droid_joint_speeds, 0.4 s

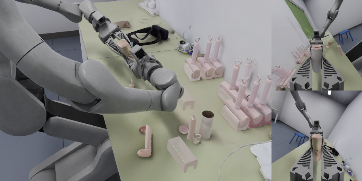R joints -46 -27 -63 -53 28 49 58, 451 131 163, -9 99 -14, 87 15 47, 35. L joints 86 65 24 -81 -33 -47 -53, 444 162 169, 30 -92 -26, -87 -15 -48, 41. Camera 161 -839 677, 26 78 -57, 95 -31 0

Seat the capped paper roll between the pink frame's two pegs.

[0.00, 0.00, 0.00, -0.01, 0.00, 0.00, -0.01, 0.84, -0.02, -0.03, 0.00, 0.02, 0.01, -0.01, -0.02, 0.79]
